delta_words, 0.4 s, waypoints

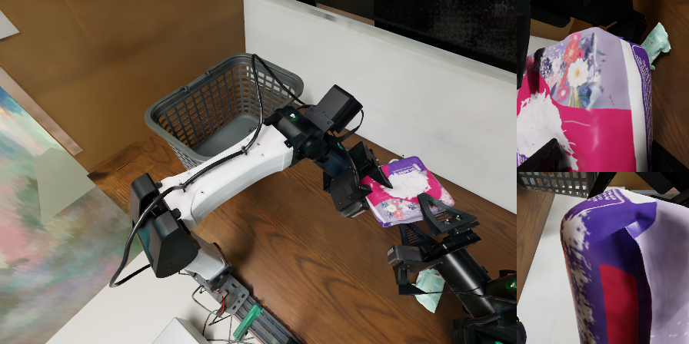R 300 440 205, -31 4 95, -9 -100 1, 97. L 229 427 245, 80 51 -32, -57 81 -13, 53. Camera 755, 0 83 56, 100 0 0

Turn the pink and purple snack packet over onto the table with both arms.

R right 3 up 9 away 9 tipaway 1 cw 1 L left 1 up 3 tipaway 1 close 10
